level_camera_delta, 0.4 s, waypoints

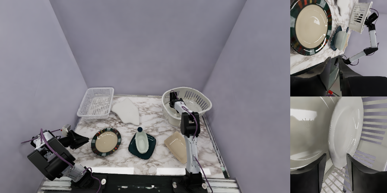R 374 831 669, 67 61 43, 65 -76 6, 47. L -362 735 337, 64 46 61, 33 -89 32, 19. Camera 902, 1 71 71, 100 -2 0

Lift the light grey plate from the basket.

R508514508501498501501 L500500500500500500499
